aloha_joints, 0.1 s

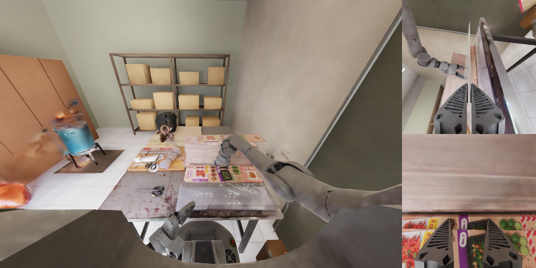R joints -44 -13 -32 -61 65 -58 -42, 444 -145 66, 47 -1 -88, -2 -100 0, 103. L joints 112 33 23 -86 76 -15 37, 133 60 75, 77 -63 -8, -12 -1 -99, 8. Base. Camera -238 23 718, 88 -1 -47, -1 -100 1
[1.952, 0.580, 0.407, -1.500, 1.332, -0.261, 0.654, 0.07, -0.763, -0.219, -0.553, -1.056, 1.131, -1.004, -0.728, 0.86, 0.000, 0.000, 0.000]

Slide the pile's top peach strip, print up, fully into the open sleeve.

[1.952, 0.580, 0.407, -1.500, 1.332, -0.261, 0.654, 0.00, -0.735, -0.201, -0.545, -1.007, 1.145, -1.030, -0.743, 0.86, 0.000, 0.000, 0.000]
